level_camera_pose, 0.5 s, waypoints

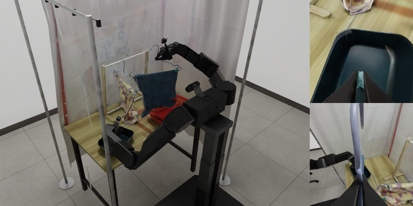R 13 779 1663, -83 29 -47, -47 8 88, 4. L -263 1257 1460, 13 76 64, 94 11 -32, 11. Base. Camera 1343, 0 56 83, 100 0 0
R503695666417529453453508588004 L434814615513576564594511468011 B500500500

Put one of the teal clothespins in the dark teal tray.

R502696664418530452452510587000 L434818615513576564594511468000
